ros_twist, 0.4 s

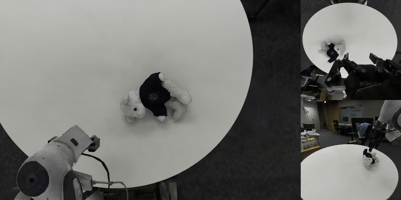R 432 58 313, 25 -7 -96, 9 99 -5, 80. Camera 419 -162 1243, 13 0 -99, -4 -100 0

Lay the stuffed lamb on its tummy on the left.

twist: {linear: {x: 0.100, y: -0.060, z: -0.046}, angular: {x: -0.29, y: -0.06, z: -0.38}}
gripper: {position: 0.080}
